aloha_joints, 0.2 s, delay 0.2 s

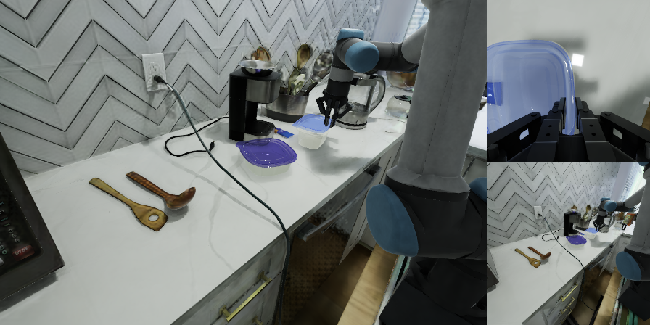R joints -226 -72 105 -123 -90 32, 483 -311 105, 0 0 -100, -98 -20 0, 11. Camera 86 547 477, 58 -61 -54, -70 -71 5
[-3.949, -1.252, 1.838, -2.153, -1.571, 0.561, 0.13]

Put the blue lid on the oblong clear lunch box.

[-3.956, -1.242, 1.846, -2.170, -1.572, 0.552, 0.00]
